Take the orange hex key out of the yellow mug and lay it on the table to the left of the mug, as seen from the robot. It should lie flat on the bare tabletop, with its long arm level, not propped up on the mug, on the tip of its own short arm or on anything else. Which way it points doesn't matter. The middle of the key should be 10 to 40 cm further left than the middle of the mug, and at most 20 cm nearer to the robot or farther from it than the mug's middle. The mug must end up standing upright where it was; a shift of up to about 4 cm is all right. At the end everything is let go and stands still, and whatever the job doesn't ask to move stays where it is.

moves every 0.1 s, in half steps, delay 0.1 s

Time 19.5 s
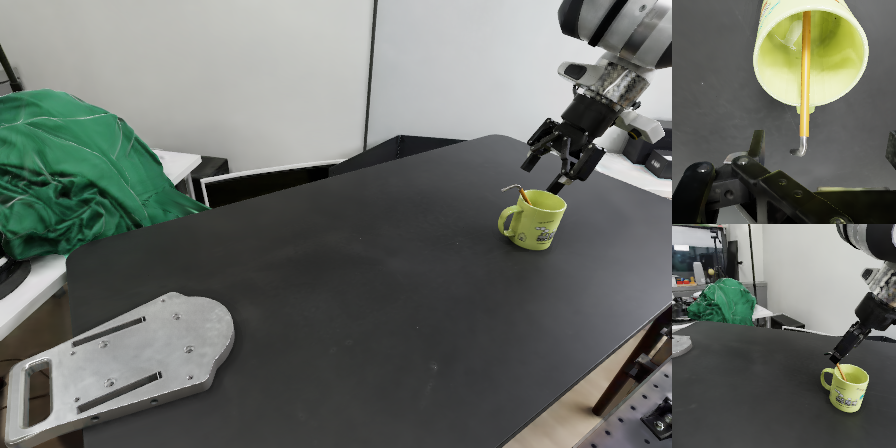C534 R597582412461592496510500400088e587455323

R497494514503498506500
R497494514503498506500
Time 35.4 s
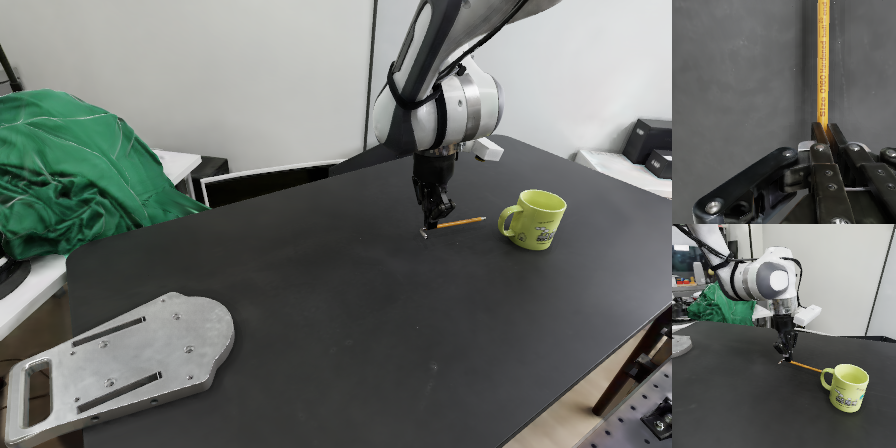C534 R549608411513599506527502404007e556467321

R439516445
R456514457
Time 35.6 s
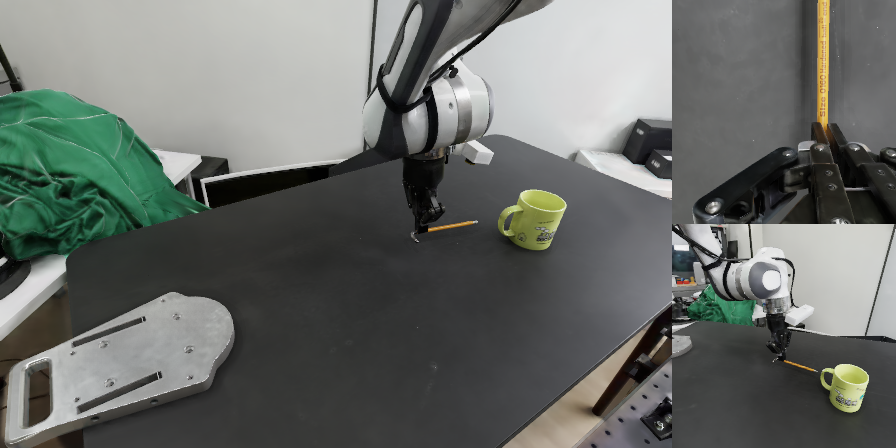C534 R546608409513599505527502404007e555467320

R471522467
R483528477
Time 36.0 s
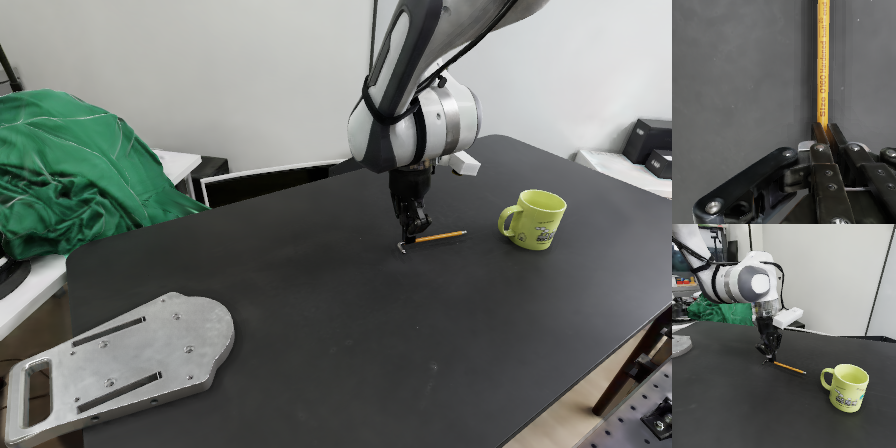C534 R540611404512599505527502404007e553467318

R503528497
R503522500
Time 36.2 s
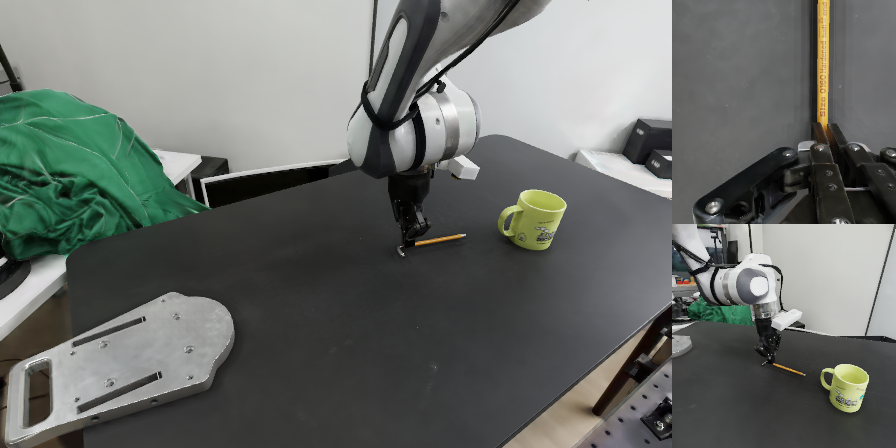C534 R540612403513599505527502404007e552468319

R501516501
R500512503
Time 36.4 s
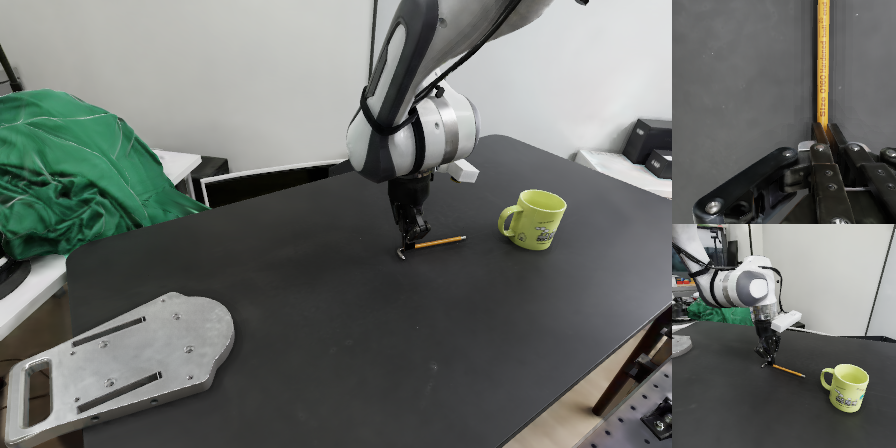C534 R540613403513599505527502404007e552468319

R500508503500502500515
R500506503500500500515
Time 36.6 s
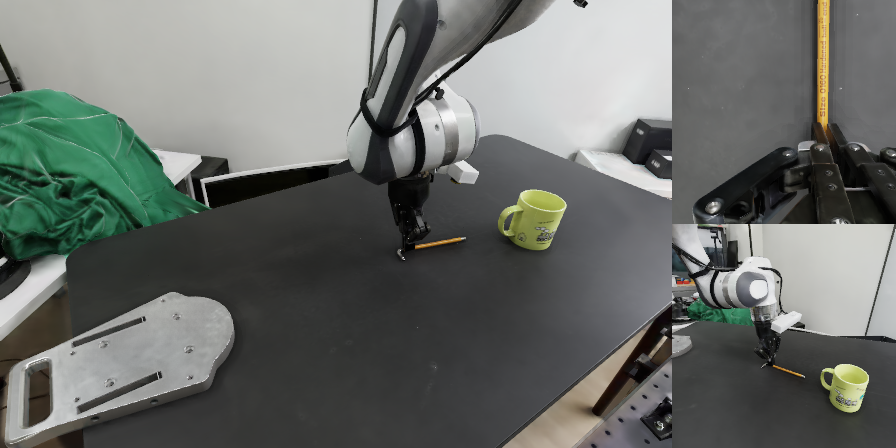C534 R540614403513599505527502404007e552469319

R500506503499500501515
R500506503500500500506
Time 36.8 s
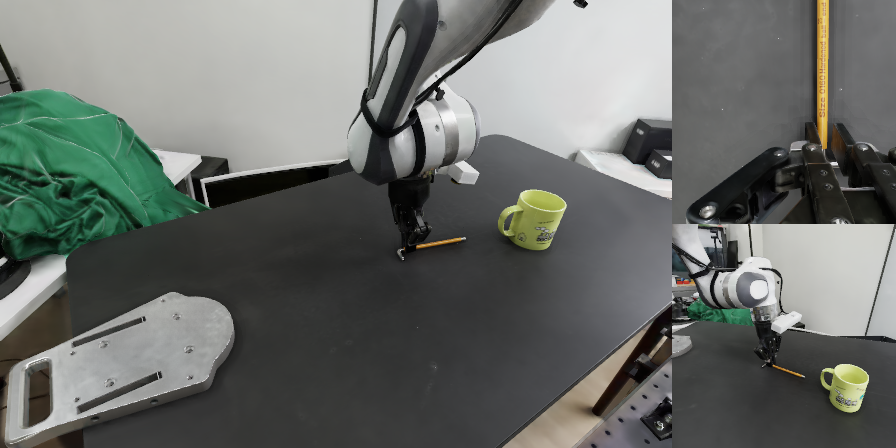C534 R540614403513599505527502404019e552469319

R499502504
R497500503
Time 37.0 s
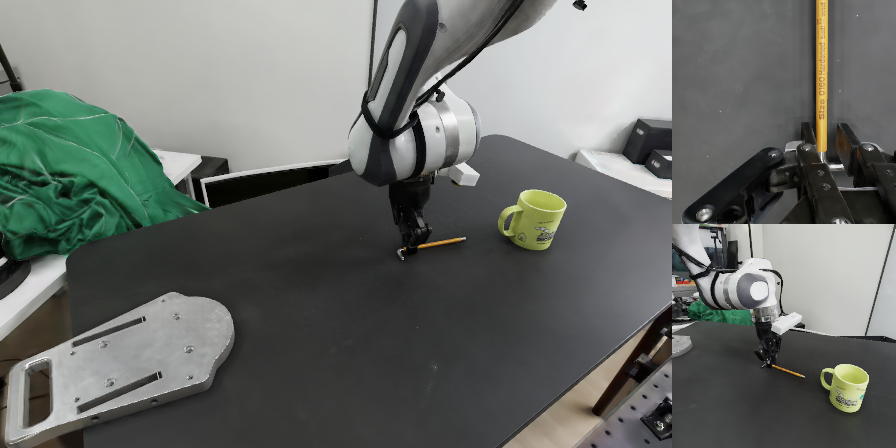C534 R540615403513599505527502404022e552469320

R497500503
hold
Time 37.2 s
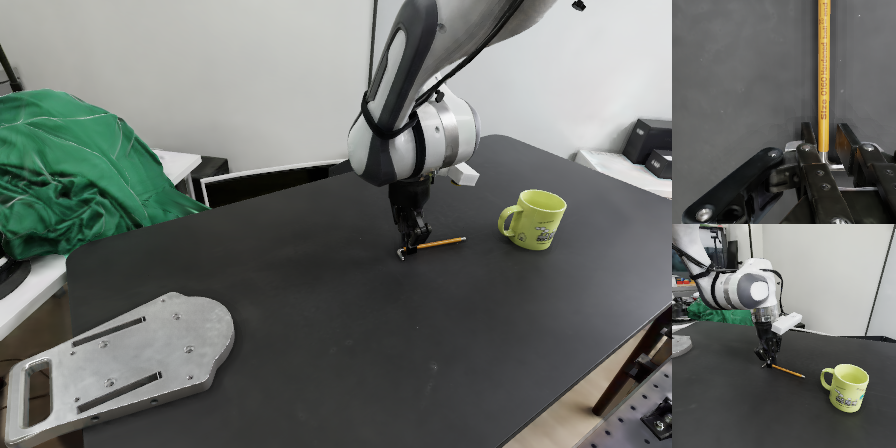C534 R540615403513599505527502404022e552469320

hold
hold
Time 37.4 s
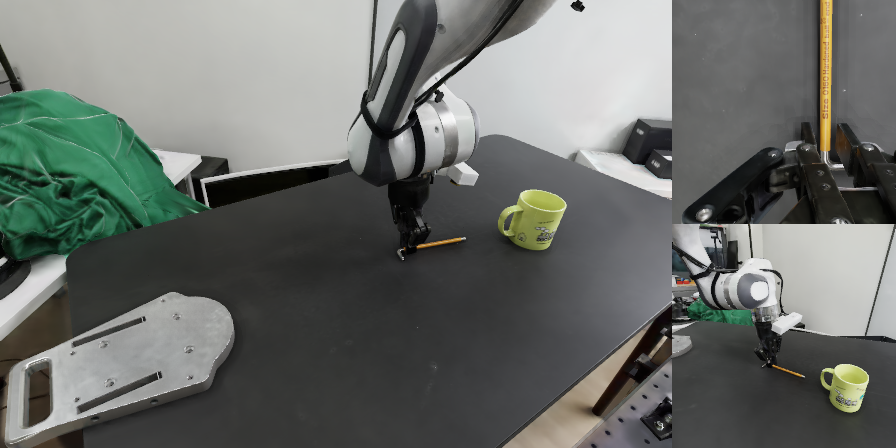C534 R540615403513599505527502404022e552469320

hold
R499486499
R497476497
R496448496500500500513
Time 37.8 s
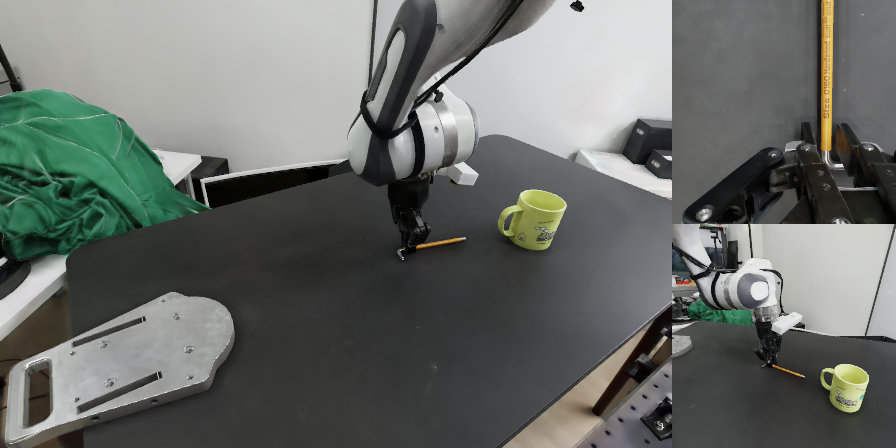C534 R540614404513599506527502404022e552469320

R496422493499500501513
R496390490497500500540
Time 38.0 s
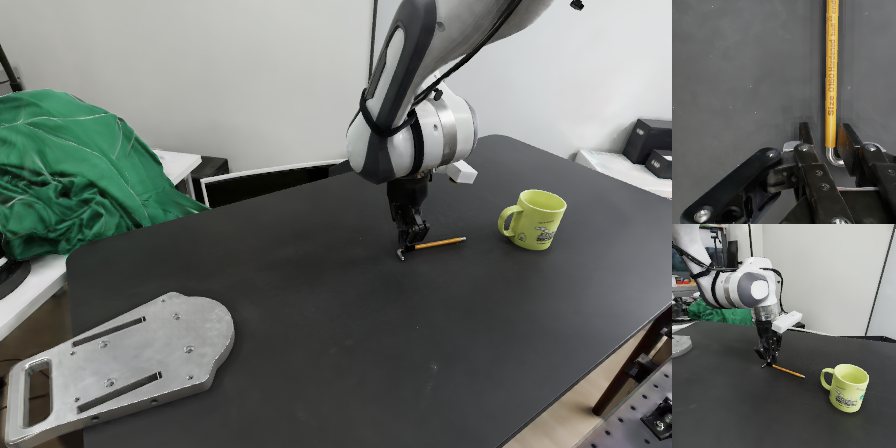C534 R539612405512599507527503404034e553468319

R497368483496500499540
R499368476496500499540
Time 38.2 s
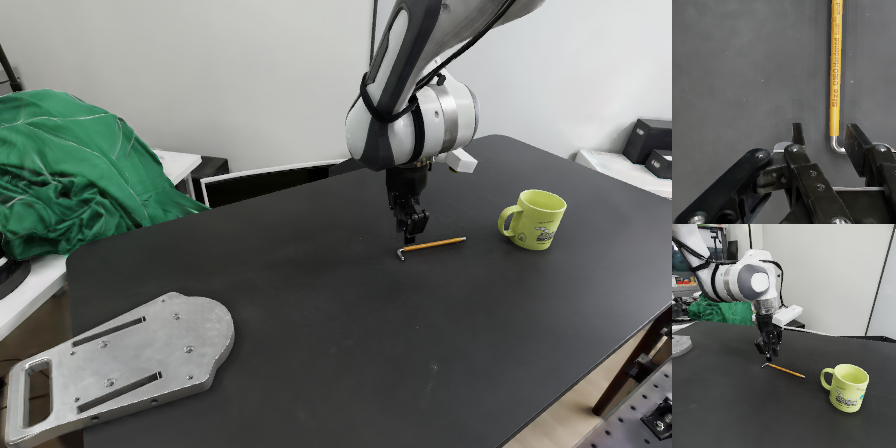C534 R538607406512599507527504404040e554466317

R502378470496502499540
R508416468494502497534
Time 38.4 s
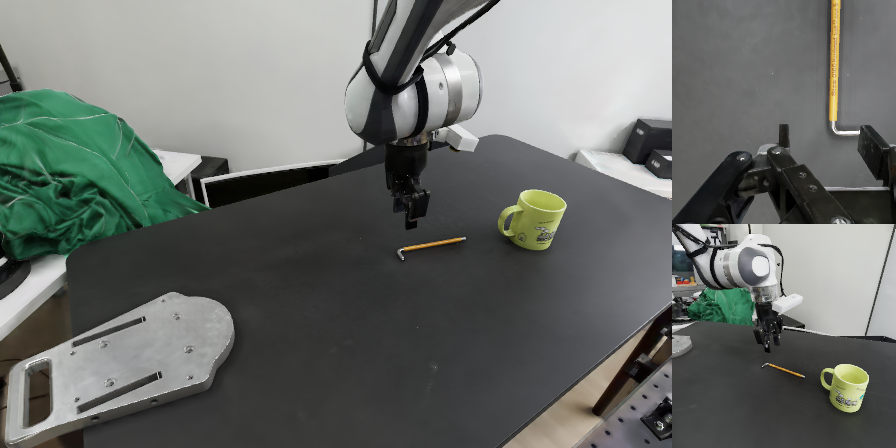C534 R536596407511599508527504404064e557460314

R515450466494502497524
R518476466494500497514
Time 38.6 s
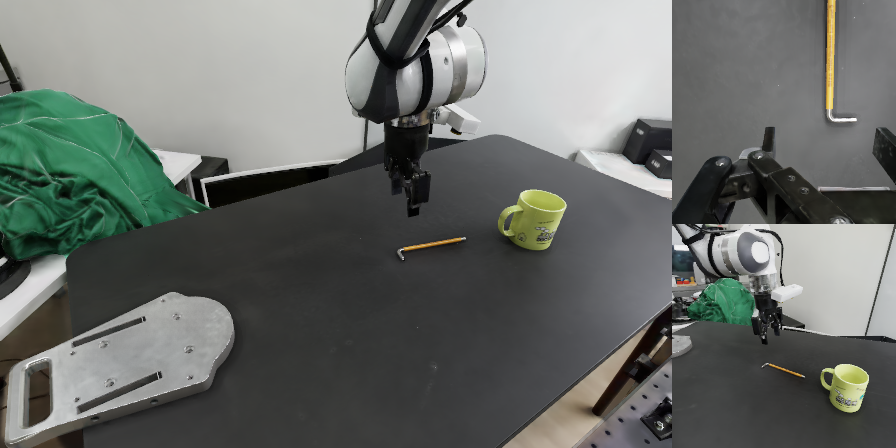C534 R536592407511599507527504404078e559458312

R519490471496500496505
R517492472496500496500
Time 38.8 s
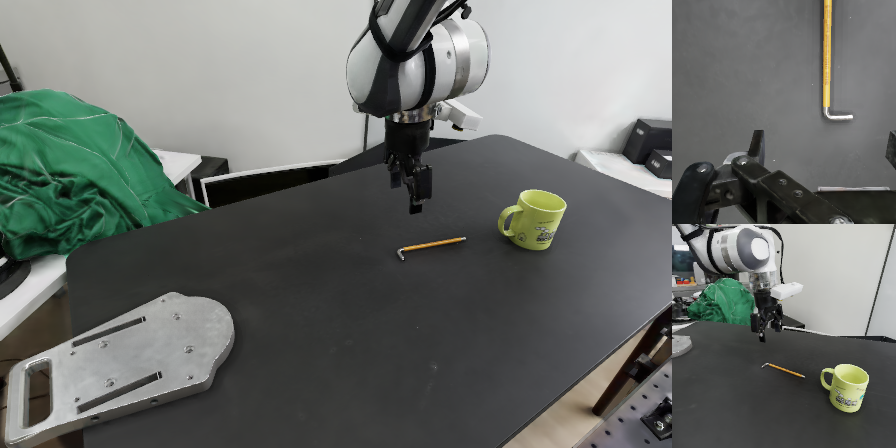C534 R536591406511599507527504404088e559457312

R515488475
R512486478
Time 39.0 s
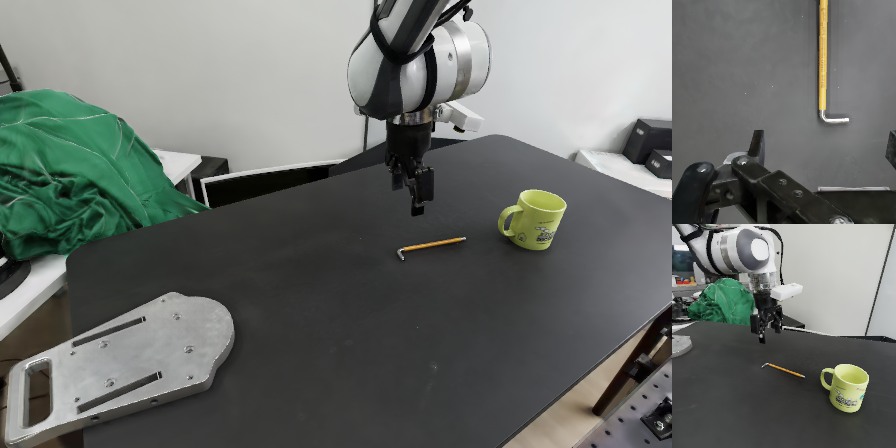C534 R537591405512599506527503404088e559457311

R507486485
R504488490
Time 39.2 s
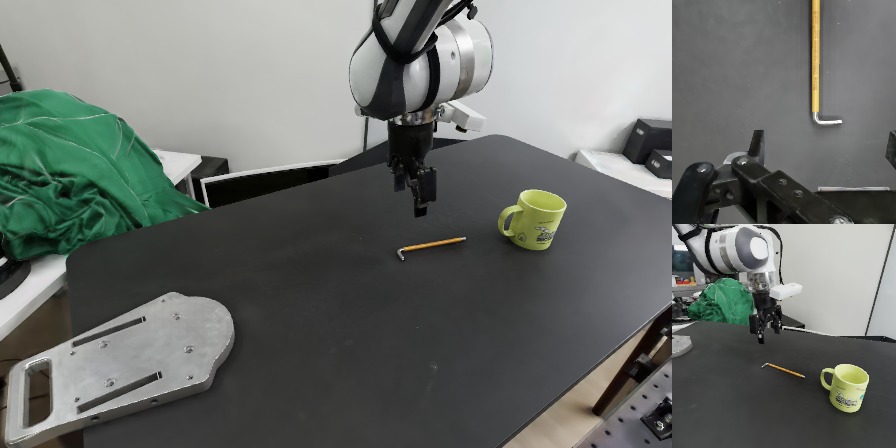C534 R538591404513599506527502404088e560456310

R501494496
hold
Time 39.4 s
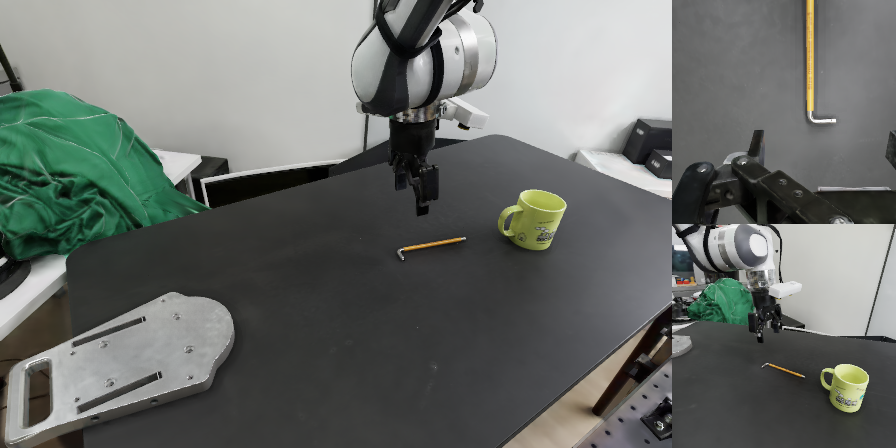C534 R538589403512599505527502404088e561455310

R500504503
R500506503
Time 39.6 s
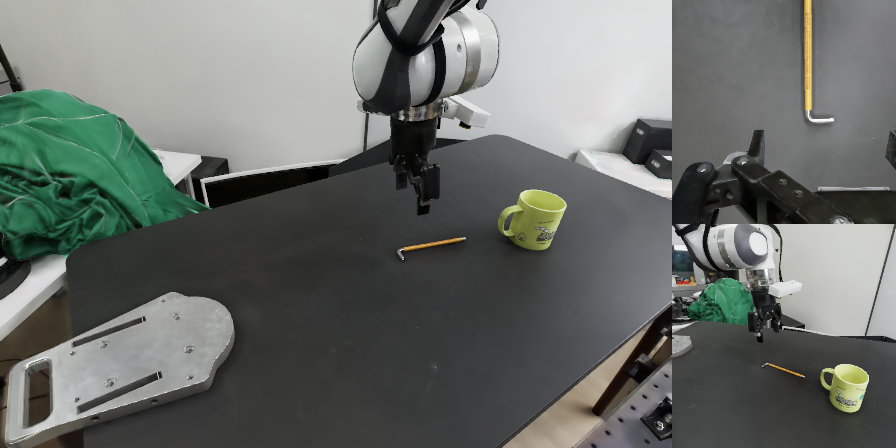C534 R538589402512599505527502404088e561455309

R499504504
R499504504
R499504504
R499504504
R499504504
R499504504
R499504504
R499504504
R499504504
R497502506
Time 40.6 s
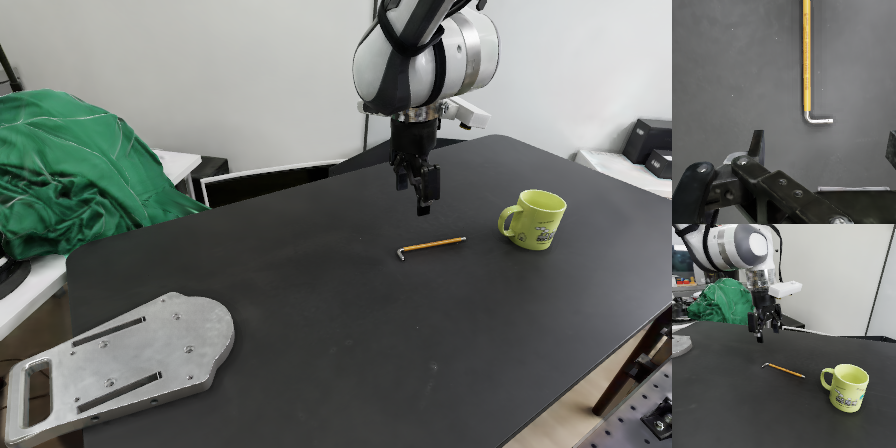C534 R538589402512599505527501404088e561455309

R497500506
R497500506
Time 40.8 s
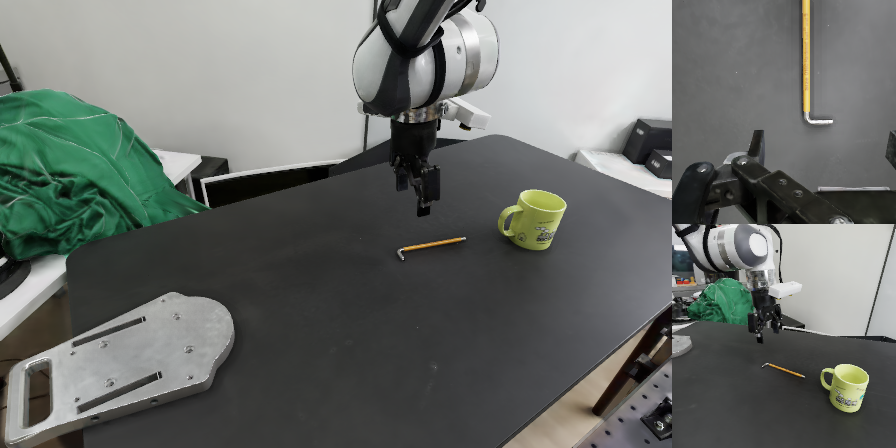C534 R538590402513599505527501404088e561455310

R499500504
hold
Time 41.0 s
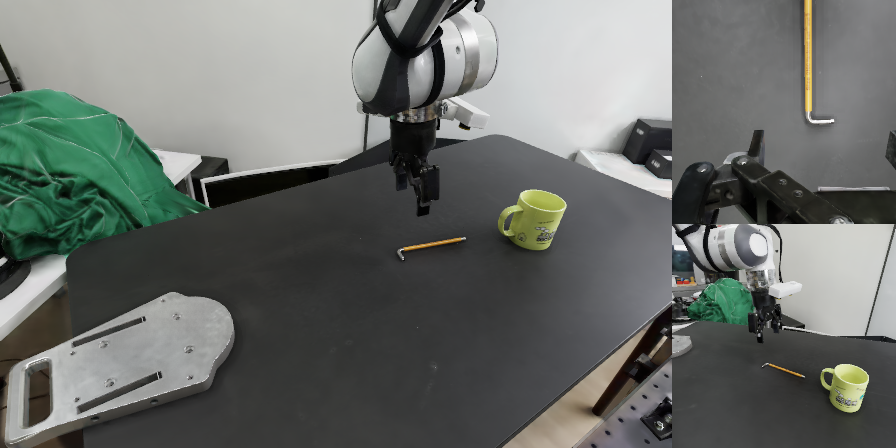C534 R538589403513599505527502404088e561455310

hold
hold
